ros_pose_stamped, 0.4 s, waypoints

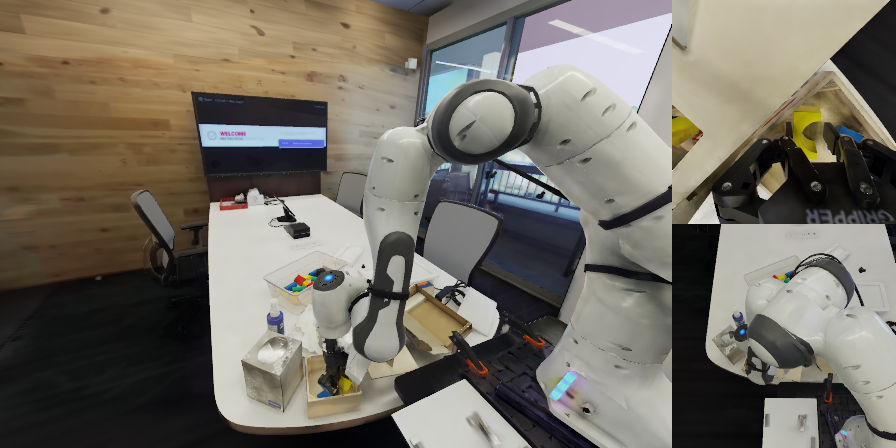R 320 360 29, 3 -13 -99, -53 84 -12, 43. Camera -106 577 656, 86 -39 -34, -41 -91 2
pose: {position: {x: 0.3199, y: 0.3597, z: 0.0295}, orientation: {x: 0.276, y: -0.959, z: 0.067, w: 0.005}}
gripper: {position: 0.0433}

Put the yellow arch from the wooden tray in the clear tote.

pose: {position: {x: 0.3242, y: 0.3596, z: 0.0305}, orientation: {x: 0.282, y: -0.957, z: 0.069, w: -0.008}}
gripper: {position: 0.0048}
